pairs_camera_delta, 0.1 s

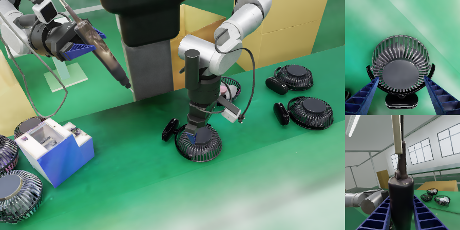R -169 -165 617, 76 12 -63, -48 76 -43, 37. L 87 54 868, 6 73 68, -47 62 -63, 89. Camera 700, -6 -73 -68

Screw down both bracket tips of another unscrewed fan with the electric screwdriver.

R: position x=+0 y=+0 z=+0 grip=-37 | L: position x=+1 y=+3 z=+5 rotation rx=+0.1 ry=-0.1 rz=-0.2 grip=+1
